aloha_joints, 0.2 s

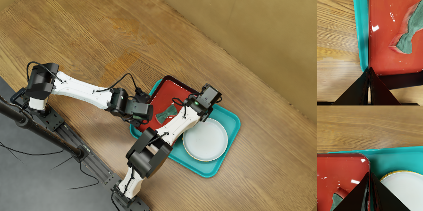R joints 2 114 82 -38 -11 -6, 454 -205 84, 35 20 -91, 21 -97 -13, 3. L joints -55 111 81 -49 -9 -69, 249 -64 86, 23 -6 -97, 21 -97 11, 3. Camera 67 -370 1301, 22 22 -95, 70 -71 0
[-0.962, 1.941, 1.406, -0.860, -0.163, -1.196, 0.03, 0.030, 1.986, 1.426, -0.663, -0.194, -0.100, 0.03]

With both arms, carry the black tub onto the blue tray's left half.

[-0.959, 1.969, 1.358, -0.809, -0.148, -1.233, 0.00, 0.047, 2.049, 1.406, -0.630, -0.214, -0.111, 0.00]
